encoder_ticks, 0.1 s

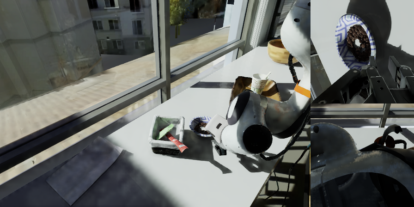R joints -6 16 15 -148 -102 135 65, 461 -26 73, 44 -57 -70, -42 55 -72, 26. Camera 320 559 641, 50 -66 -56, -82 -57 -5
1981,2226,2223,369,892,3587,2788,26

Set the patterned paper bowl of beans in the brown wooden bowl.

1987,2233,2223,379,885,3566,2788,26
